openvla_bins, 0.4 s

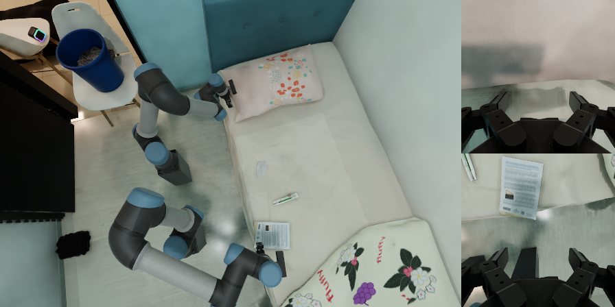R 130 472 1008, 0 27 96, 9 96 -27, 85. L -8 -360 1530, 27 19 94, 28 92 -26, 85. Camera 1401, 0 -27 -96

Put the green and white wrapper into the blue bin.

128 128 128 128 128 128 255 99 125 70 127 126 129 255
